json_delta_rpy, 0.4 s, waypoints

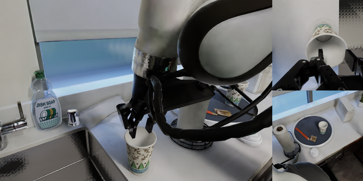R 463 390 146, 17 2 -99, -13 99 0, 41. Camera 140 548 416, 84 -36 -41, -38 -92 5

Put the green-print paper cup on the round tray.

{"arm": {"position": {"x": 3.7, "y": -2.7, "z": -4.7}, "rotation": {"roll": -0.1, "pitch": 0.0, "yaw": 0.0}}}
